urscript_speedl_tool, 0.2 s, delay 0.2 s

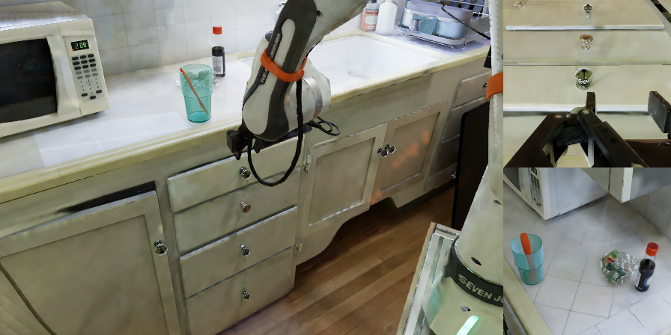R -11 510 823, -21 93 32, -84 0 -54, 55. Camera 484, 0 56 83, 100 0 0

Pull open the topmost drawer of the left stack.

speedl(in_tool([-0.022, -0.068, 0.182, -0.01, 0.10, 0.01]), a=5)
rq_move(96)
